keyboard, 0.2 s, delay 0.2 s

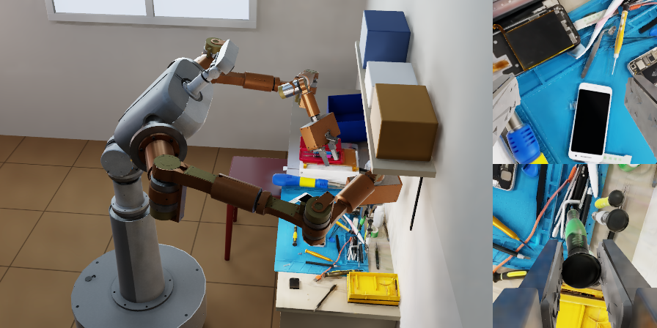R 372 1132 1387, -2 97 22, 99 0 12, 15. L 299 1130 1680, 36 85 -38, -62 -8 -78, 50. Base. Camera 1325, 0 56 83, 100 0 0

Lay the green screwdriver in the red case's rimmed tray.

R> s1 x5 L> a13 s25 k1 e4 l2 B 0 0 -0.2
